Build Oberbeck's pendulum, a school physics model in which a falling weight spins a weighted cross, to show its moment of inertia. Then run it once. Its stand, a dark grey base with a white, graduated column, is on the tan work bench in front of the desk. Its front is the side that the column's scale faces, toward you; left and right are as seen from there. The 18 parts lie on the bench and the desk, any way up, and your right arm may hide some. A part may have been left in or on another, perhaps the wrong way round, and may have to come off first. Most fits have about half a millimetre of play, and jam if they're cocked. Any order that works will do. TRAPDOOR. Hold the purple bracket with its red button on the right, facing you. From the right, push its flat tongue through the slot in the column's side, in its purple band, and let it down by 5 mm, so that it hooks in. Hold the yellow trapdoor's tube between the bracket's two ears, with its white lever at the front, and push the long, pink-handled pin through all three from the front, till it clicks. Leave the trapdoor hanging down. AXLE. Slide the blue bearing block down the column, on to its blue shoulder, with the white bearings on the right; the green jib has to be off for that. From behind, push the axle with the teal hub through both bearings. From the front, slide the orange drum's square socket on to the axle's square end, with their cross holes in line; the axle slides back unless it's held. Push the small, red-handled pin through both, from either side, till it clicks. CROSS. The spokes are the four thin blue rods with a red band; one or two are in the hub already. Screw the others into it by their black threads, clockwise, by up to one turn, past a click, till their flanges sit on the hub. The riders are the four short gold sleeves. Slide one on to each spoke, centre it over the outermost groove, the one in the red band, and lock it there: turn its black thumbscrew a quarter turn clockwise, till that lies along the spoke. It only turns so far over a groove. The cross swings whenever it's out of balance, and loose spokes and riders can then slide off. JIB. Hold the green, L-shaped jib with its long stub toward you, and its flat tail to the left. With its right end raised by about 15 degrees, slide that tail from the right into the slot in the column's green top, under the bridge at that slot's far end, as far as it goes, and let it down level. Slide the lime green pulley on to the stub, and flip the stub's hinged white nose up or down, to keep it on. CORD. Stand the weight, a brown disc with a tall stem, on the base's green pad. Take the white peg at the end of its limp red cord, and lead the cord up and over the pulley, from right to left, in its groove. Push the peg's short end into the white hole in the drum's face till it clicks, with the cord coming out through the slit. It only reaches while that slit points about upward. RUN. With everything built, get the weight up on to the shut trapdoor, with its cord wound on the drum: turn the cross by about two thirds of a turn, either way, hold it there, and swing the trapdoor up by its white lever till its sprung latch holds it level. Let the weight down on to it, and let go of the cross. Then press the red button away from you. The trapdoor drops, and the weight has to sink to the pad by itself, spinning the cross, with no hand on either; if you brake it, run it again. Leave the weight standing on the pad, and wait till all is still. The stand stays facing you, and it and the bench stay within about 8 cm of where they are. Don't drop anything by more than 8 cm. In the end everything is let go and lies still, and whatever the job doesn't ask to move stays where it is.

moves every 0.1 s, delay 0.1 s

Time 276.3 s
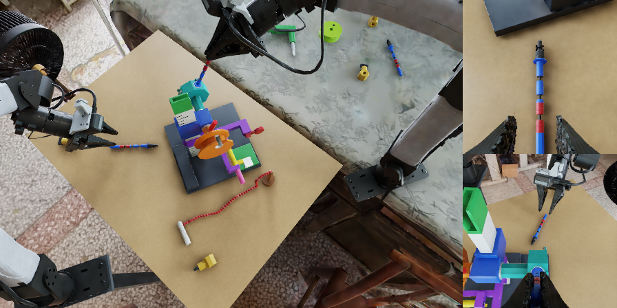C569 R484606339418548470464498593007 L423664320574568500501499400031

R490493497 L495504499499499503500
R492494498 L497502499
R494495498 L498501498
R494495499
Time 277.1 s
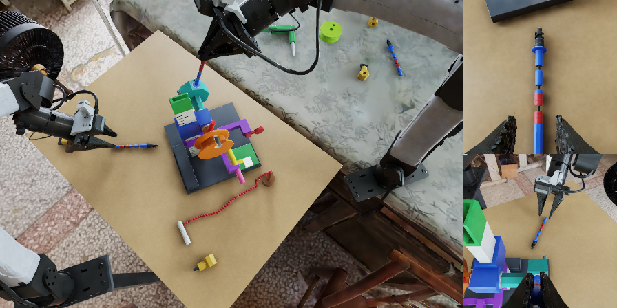C569 R482605338418549470465498594007 L422665320571570499501498400031

R499497500
R500497500
R500497500
R500498500
R500498500
R500498500
R500498500
R500498500
R500498500
R500498500
hold
R500498501
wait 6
L506505504502499500500
L511511507503498501500
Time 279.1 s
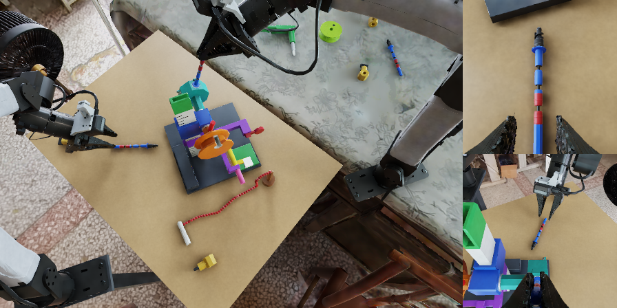C569 R481605338418549470465498594007 L422666320571570499501497400031

L510510509504497501500
L511509511504498501500
L511508510504499500500
L511508508
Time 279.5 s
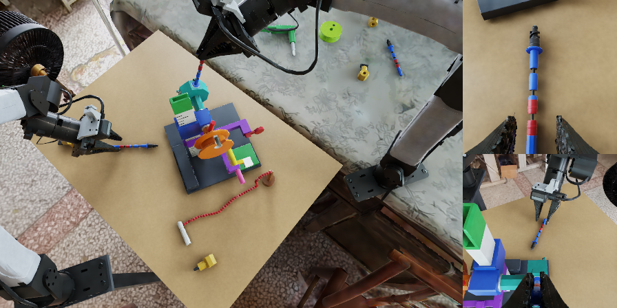C569 R481605338418549470465498594007 L424669319571570500502498400031

L509507507
L508506507501499500500
L508506508
L509507506
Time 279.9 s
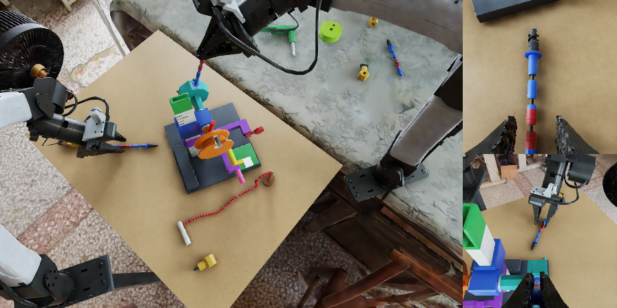C569 R481605338418549470465498594007 L426670319571570499501498400031

L507507505
L507508505
L507508506
L507507506
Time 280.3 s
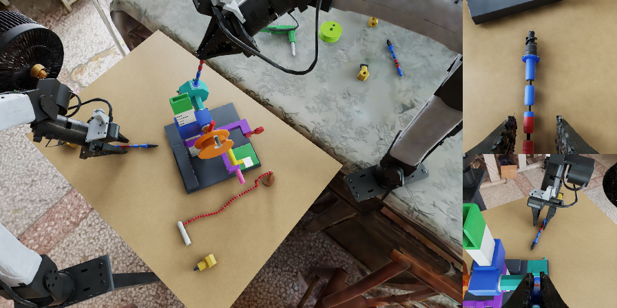C569 R481605338418549470465498594007 L428671319571570499501498400031

L505506506
L504505507
L503504507
L503504507
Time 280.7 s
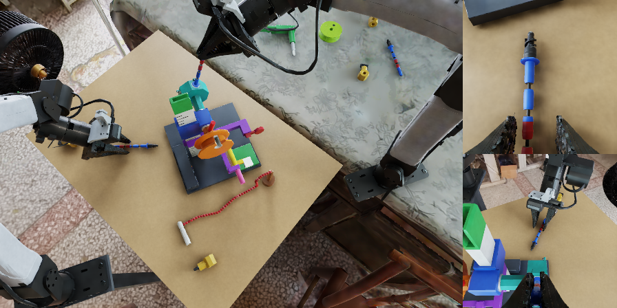C569 R481605338418549470465498594007 L428672318571570499501498400031

L503504506
L503504505
L502503504
L501501502
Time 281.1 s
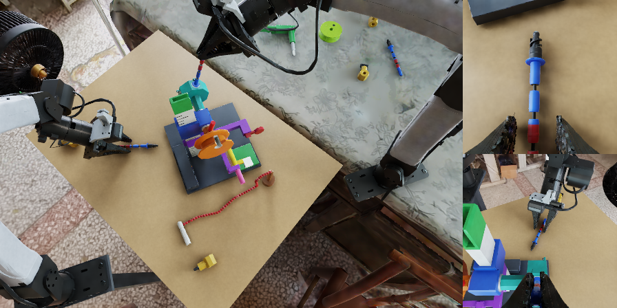C569 R481605338418548470465498594007 L429673320571570500502498400031

hold
hold
hold
hold
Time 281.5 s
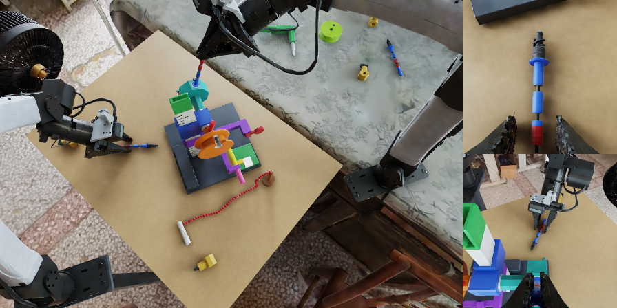C569 R481605338418548470465498594007 L429673320571570501502499400031

L500500500499501500495
L500500500499501500495
L500500500499501500490
L500499500500501500490
L500499500500501500490
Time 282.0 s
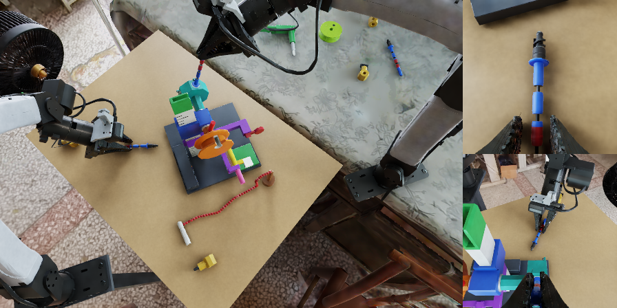C569 R481605338418548470465498594007 L429673320571570501503499400018

L500499500499501501491
L499499499499501501493
L499499499500501501495
L499499499500500501495
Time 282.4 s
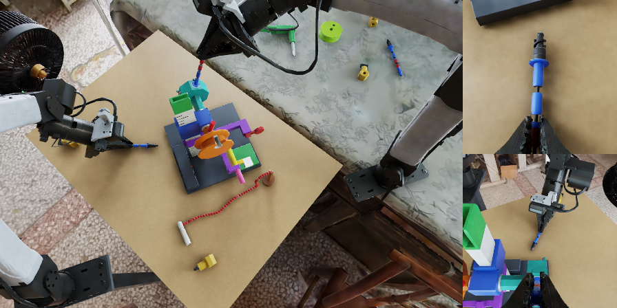C569 R481605338418548470465498594007 L429673320572570500502498400008

L499499500501500501495
L499499500501500501495
L499499500501500501505
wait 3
L499492500
L499484499
L497475496499500502500
L496467496499499504500
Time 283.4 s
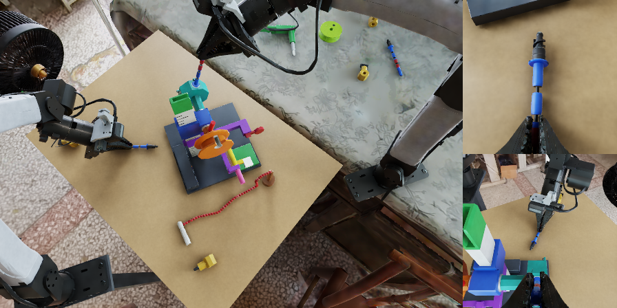C569 R481605338418548470465498594007 L429672319571570498502496400007

L496454500499498506500
L497446501499496507500
L500440503500492511500
L503438502500488516500
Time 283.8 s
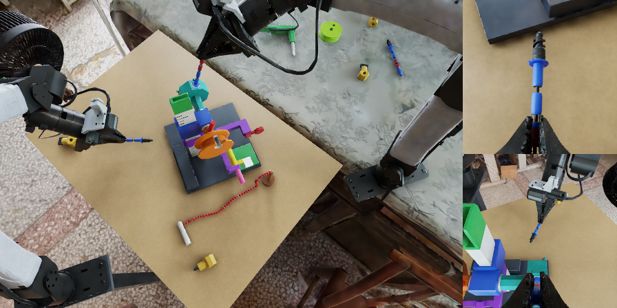C569 R481605338418548470465498594007 L429658320567575501503498400007

L506440506503484517500
L506442511507480517500
L507448509508478514500
L508451507508477512500
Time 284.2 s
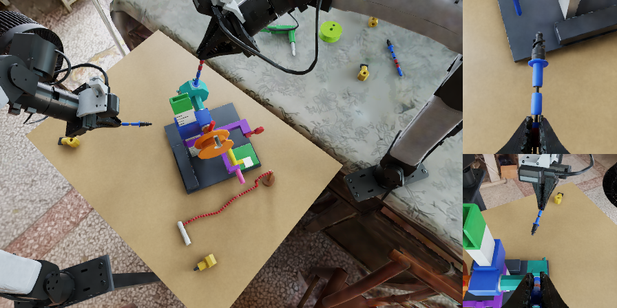C569 R481605338418548470465498594007 L434640321553584512513506401007

L516454508509478508500
L523456510510478506500
L523469513508482503500
L518479516507486501500
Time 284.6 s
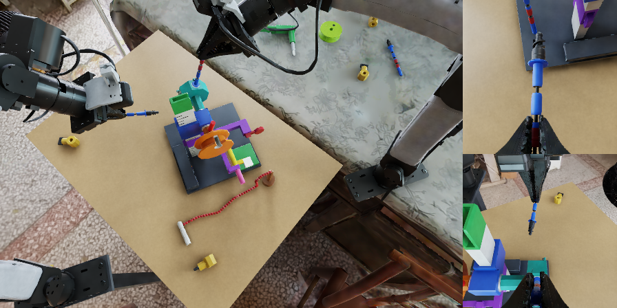C569 R481605338418548470465498594007 L443630320544587522525512404007

L510486518506489500500
L508488519506491499500
L509489520507493499500
L511491520507495498500
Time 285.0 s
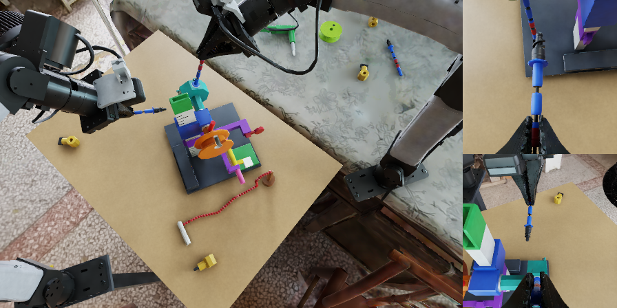C569 R481605338418548470465498594007 L445629320541588524530512405007

L511492521507495498500
L511492522507496498500
L512492523507496498500
L510491523508496498500
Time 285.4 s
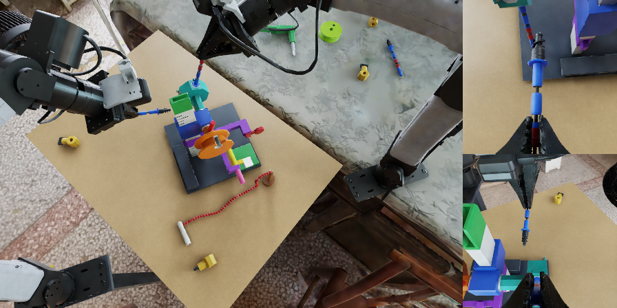C569 R481605338418548470465498594007 L448629320541588524530511405007

L507491523508496498500
L505491522508496498500
L504491522508496498500
L504491522508496498500
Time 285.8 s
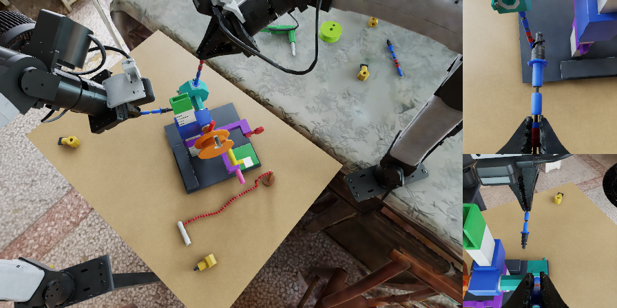C569 R481605338418548470465498594007 L448629320541588524530512405007

L505491522508496497500
L504492520507497497500
L503493515506498498500
L502495510504499499500
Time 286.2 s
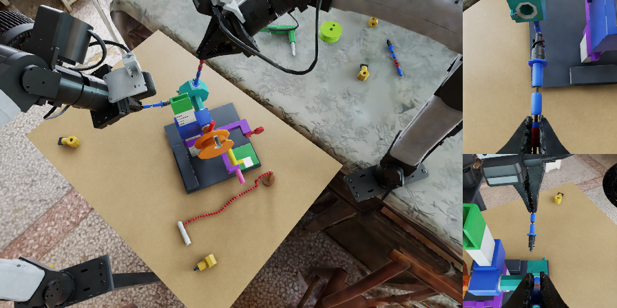C569 R481605338418548470465498594007 L449628324541586529533516407007

L500497505
L500499502
hold
hold
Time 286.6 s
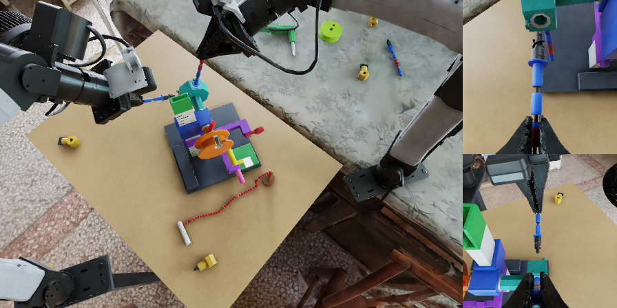C569 R481605338418548470465498594007 L450627326541585531533518407007

hold
L501500499499500501500
L503500499499499503500
L505499499498499504500
L506500497497499505500
L503502494496499504500
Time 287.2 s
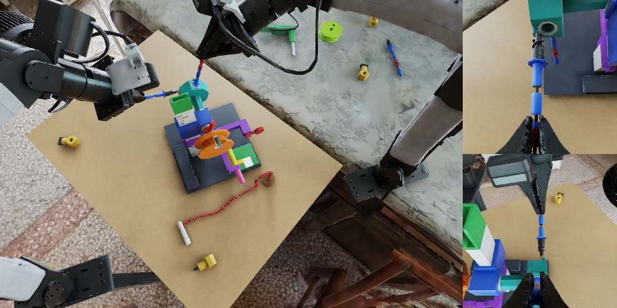C569 R481605338418548470465498594007 L452625328540585533534520408007

L499505491496499504500
L496506490495500503500
L497506490496500503500
L498505490496500502500
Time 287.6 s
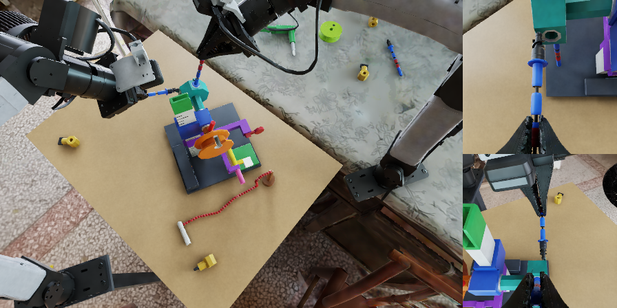C569 R481605338418548470465498594007 L452625328538586534534520408007

L498505491496500502500
L498505491496501502500
L498504493497501501500
L499502496
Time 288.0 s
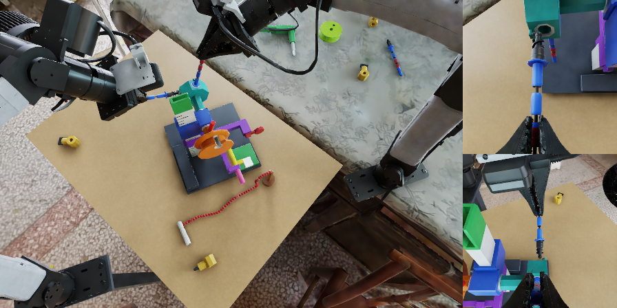C569 R481605338418548470465498594007 L451626326537588531534518408007

L500501498
hold
hold
hold
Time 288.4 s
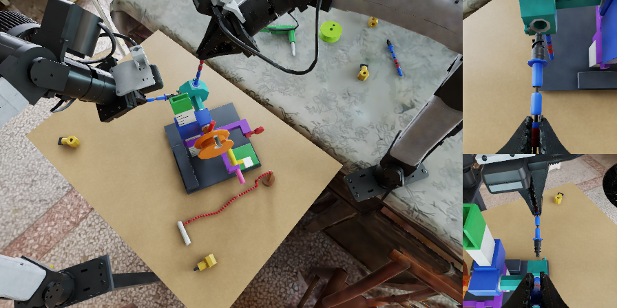C569 R481605338418548470465498594007 L451627326537588530534518408007

L503500501
L505501501
L507501502
L508502503500500501500
L506501504
L504499505
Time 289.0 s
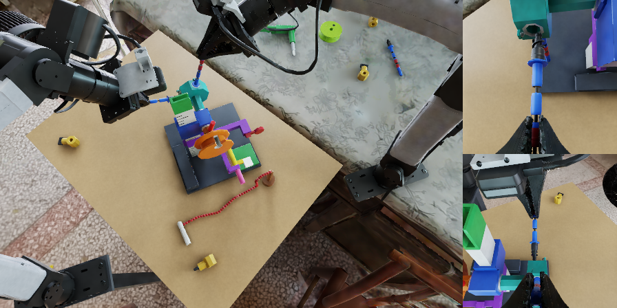C569 R481605338418548470465498594007 L453628326537588529532517407007

L502498504
L501498504
L501499504
L501498504
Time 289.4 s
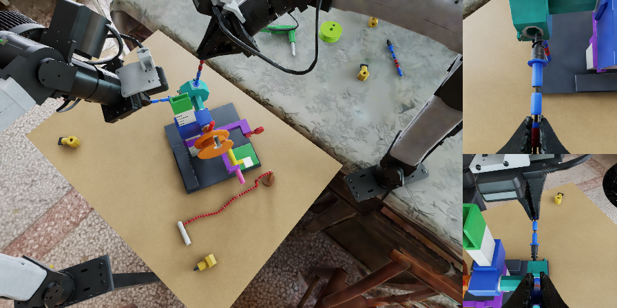C569 R481605338418548470465498594007 L453627326536588529533517407007

L501499503
L500499502
hold
hold
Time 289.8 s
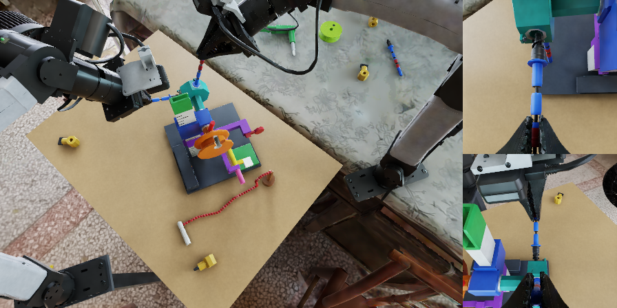C569 R481605338418548470465498594007 L454627326536588530533517407007

hold
L502499503501501499500
L504498506502502498500
L504498506502502498500
L506498506502502497500
L509496506502502495500
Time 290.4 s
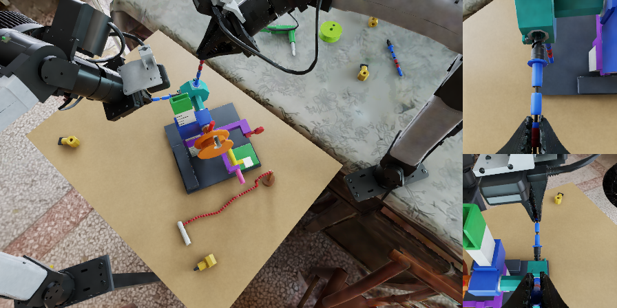C569 R481605338418548470465498594007 L454628327536588530534517407007

L510495506503502495500
L512495507503503494500
L515495506503503494500
L515495505502503494500
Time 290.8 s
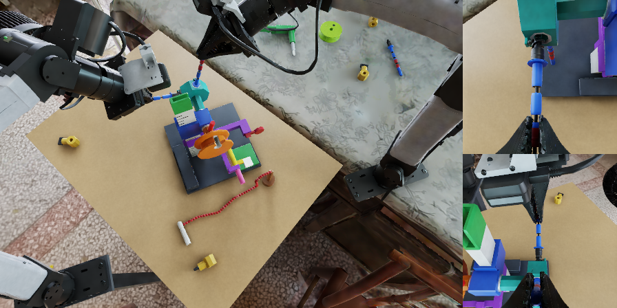C569 R481605338418548470465498594007 L454628328536588530534518408007

L516496507503503495500
L518496509503502495500
L517496508504502495500
L500500500500500500500
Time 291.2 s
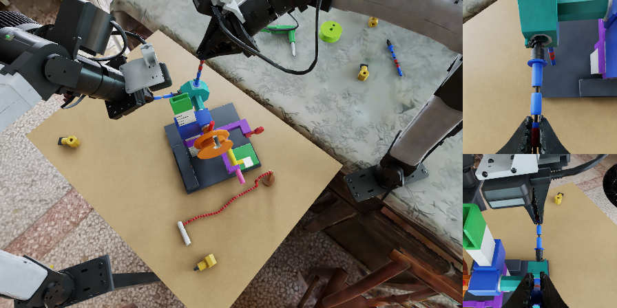C569 R481605338418548470465498594007 L455628328536588530534517408007

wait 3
L504499501501502498500
L506497502501503496500
L509496503502505494500
L509496503502505494500
L511496503502505494500
L513495503502505493500
L512496501501505494500
L512498498500506494500
L512498497500506494500
L513499494499507494500
L513500491498507493500
L514500490497508493500
L515501487496508493500
L516502484495509493500
L516503484495509493500
L515501487496509493500
L514500490497508493500
L513499492498507493500
L512498495499506493500
L511497497500506493500
L511496500501505494500
L511496500501505494500
L510496503502504494500
L509495505503503494500
L508495506503503494500
L507495509504502495500
L506495511505502495500
L507495511505502495500
L506494513506501495500
L505493515507501496500
L504493518508500496500
L503492521509499496500
L503494518507499496500
L502497516506500497500
L502499514505500497500
L502499514505500497500
L503501511504500497500
L503503509503501497500
L504505506502502498500
L504505505501502498500
L504507503500502498500
L504509501499503498500
L504509500499503498500
L504511498498503499500
L503513496497503499500
L502514496496503499500
L501515494495503499500
L502517492494503500500
L502519489493504500500
L501520488492504501500
L501517489493504500500
L502514490494504499500
L503511491495504499500
L504508492496504498500
L505506493497504498500
L506503494498505497500
L506501495499505496500
L507498496500505496500
L508497497501505495500
L509495498501505495500
L510492499502505494500
L511490500503505493500
L513488501504505492500
L514485502505505492500
L515483503506505491500
L516481504507505490500
L517478506508505489500
L518476507508506489500
L520474508509506488500
L520472509510506487500
L522469510511506486500
L520472509510506487500
L519475509510505488500
L518478508509505489500
L517481508508505490500
L516482508508505490500
L515484507507505491500
L515487506506505492500
L514490505505504492500
L513493505504504493500
L512494504504504493500
L511496503503504494500
L510499502502504495500
L508501501501504495500
L507503500500504496500
L506505499499504497500
L504507497498503498500
L503509496498503498500
L502511495497503499500
L503509497497503498500
L505507498498503498500
L507505500499504497500
L509503501500504496500
L509503501500504496500
L511501502501504495500
L513499503501504494500
L514498504502504493500
L514496506503504494500
L514495508504503494500
L516496509504503495500
L517497510504503495500
L519497511504503495500
L522498511504503495500
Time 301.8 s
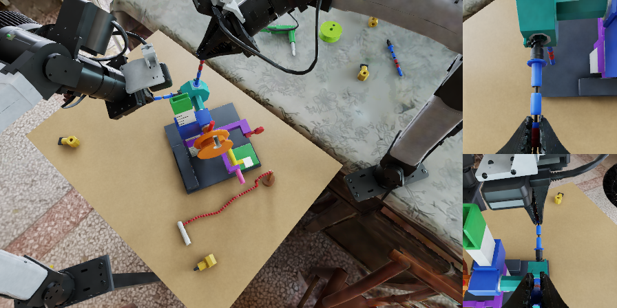C569 R481605338418548470465498594007 L455628328536589529533517407007

L524498511504503494500
L527498511504504492500
L530498511504505491500
L500500500500500500500
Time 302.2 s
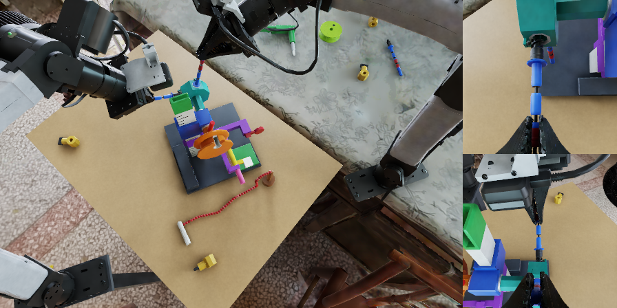C569 R481605338418549470465498594007 L455628328535589529534517407007

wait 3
L504499501501502498500
L507497502501504496500
L510496503502506494500
L510496503502506493500
L511495504502506493500
L513495504502505492500
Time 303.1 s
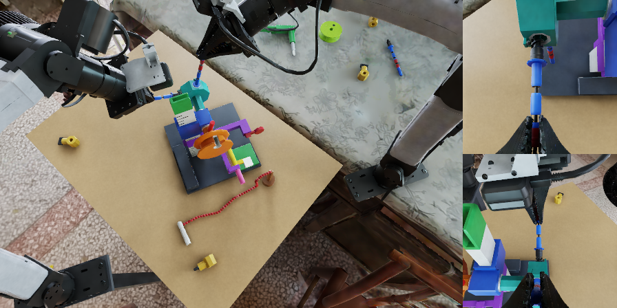C569 R481605338418549470465498594007 L455628328535589528533517407007

L513494501502506492500
L513493498501506492500
L513494498501506492500
L515493496500507492500
L517492494500508491500
L518491491499509490500
L520490489499510489500
L520490489499510489500
L519489492500509489500
L518488495501508490500
L517488496502508490500
L516490498502507490500
L514492500502506491500
L513493502502506492500
L513494502502506492500
L511495504502505493500
L510497506502504493500
L509497506502504493500
L508498508503503494500
L507498509503503495500
L506499511504502495500
L505500512504501496500
L503500514505500497500
L501501516505499497500
L501503513504500498500
L502505511503501498500
L502506508501501498500
L502507508
L503508505500501498500
L504509503499502498500
L504511500498503498500
L505511499498503498500
L504513497497504498500
L504515495495504498500
L503515494495504499500
L504517491494504499500
L504518489493505499500
L504519486491505499500
L504520484490506499500
L505517485491506498500
L506514486492506498500
L506511487494506497500
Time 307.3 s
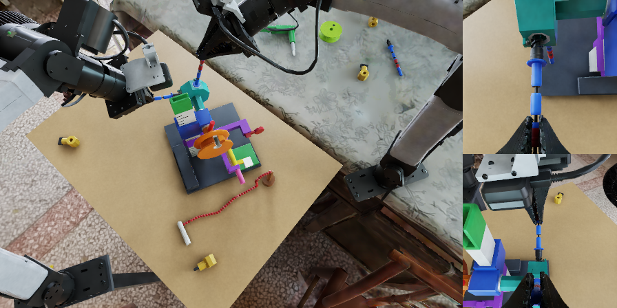C569 R481605338418548470465498594007 L455628328536589528532516407007

L506508489495505497500
L507505490496505496500
L508503491497505496500
L508500493498505495500
L508498495499505495500
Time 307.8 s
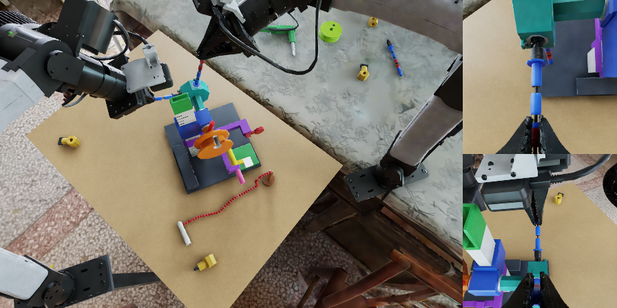C569 R481605338418548470465498594007 L455628327536589527532516407007

L507497496500505495500
L507495498501504495500
L507492500502504494500
L507490501503503494500
L507488503504503493500
L508486505505503493500
L508484506506503492500
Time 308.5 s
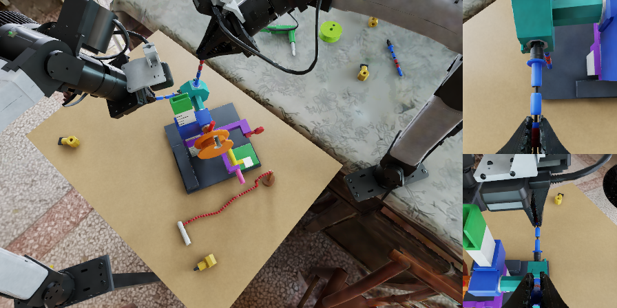C569 R481605338418548470465498594007 L456628328537589528532516407007

L509482508507503492500
L509480510508503491500
L510477511509503490500
L511475513510503490500
L513473514511503489500
L513471515512503489500
L513474514511503489500
L512477513510503490500
L511479512509503491500
L511482511509503491500
L510484510508503492500
L510487509507503493500
L509490508506503493500
L508493507505503494500
L507495507504503495500
L507498505503503495500
L506500503502503496500
L505502501501503497500
L504504500500503498500
L503506498499503499500
L502508496498503499500
L501511495497503500500
L500513493496503501500
L502510495497503500500
L503508497498503500500
L504506499499503499500
L504504500500503499500
L505502502501503498500
L507500504502502497500
L507499505502502497500
L508498506503502497500
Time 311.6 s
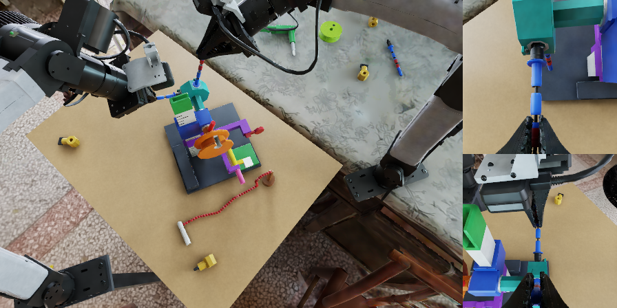C569 R481605338418548470465498594007 L456628328538588528532516407007

L508496508504502496500
L510496508504502497500
L512497508503502497500
L514498509503501497500
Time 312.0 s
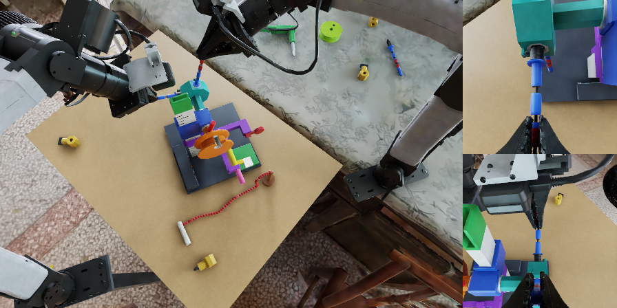C569 R481605338418548470465498594007 L457628328538588528531516406007

L513498509503501497500
L514496508503501496500
L517496508503502495500
L520496507502503494500
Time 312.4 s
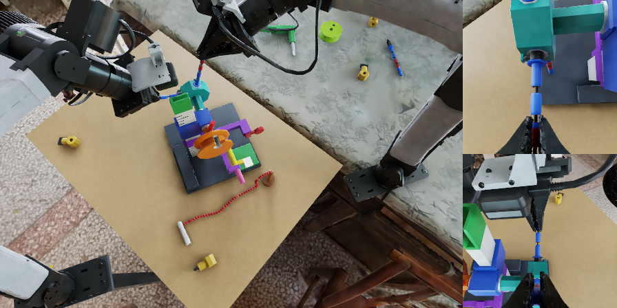C569 R481605338418548470465498594007 L458629329538588528531516406007

L523495508503503493500
L525494508504504492500
L526494509504504491500
L529493509505505490500
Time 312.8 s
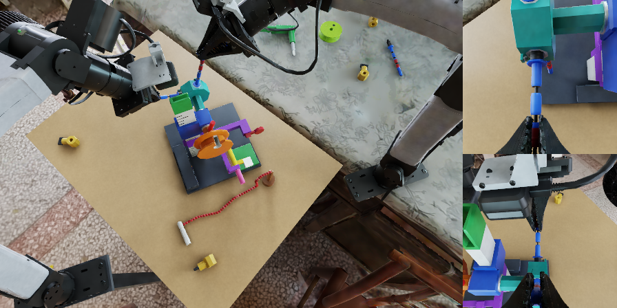C569 R481605338418549470465498594007 L458629329537589527531515406007

L531492510505506489500
L534492510506507488500
L537491511506507487500
L537491511506507487500
L538491511507508487500
L540491511507508487500
L540491511507508487500
L500500500500500500500
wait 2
L502500500
L502500500500501499526
L502500500500501499526
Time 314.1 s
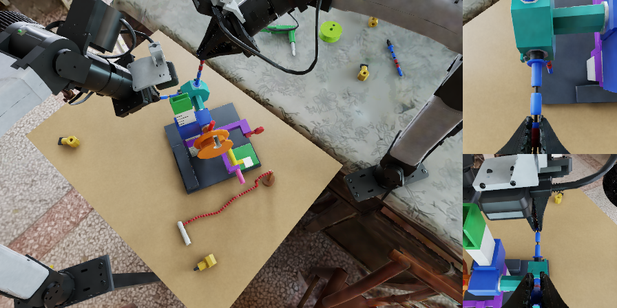C569 R481605338418549470465498594007 L458629329537589527532515406012

L506494502503502495516
L509489505505503491500
L508487504506505487500
L506488501506506485500
